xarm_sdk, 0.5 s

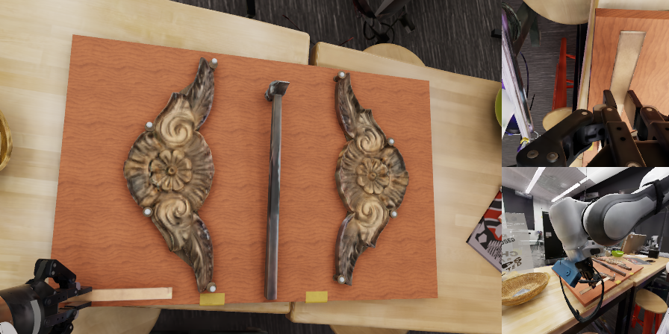R 334 306 86, -2 -44 -90, 100 -5 1, 17. Camera 449 193 732, 12 -24 -96, -5 -97 24
arm.set_servo_cartesian([333.6, 306.3, 85.8, 179.7, 26.3, 86.8])
arm.set_gripper_position(163)

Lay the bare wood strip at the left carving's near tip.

arm.set_servo_cartesian([332.8, 316.0, 86.7, 180.3, 24.8, 85.8])
arm.set_gripper_position(0)
